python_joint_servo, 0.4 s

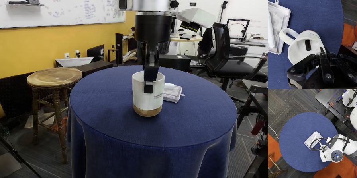R joints 25 24 -7 -123 4 145 -3, 539 169 100, -3 -1 -100, -28 96 -1, 7. Camera 467 502 263, 28 -85 -45, -94 -33 4
arm.servo_j([0.436, 0.420, -0.130, -2.145, 0.077, 2.530, -0.047])
arm.gripper.move(0.007)

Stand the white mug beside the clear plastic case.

arm.servo_j([0.420, 0.401, -0.110, -2.175, 0.085, 2.576, -0.034])
arm.gripper.move(0.000)
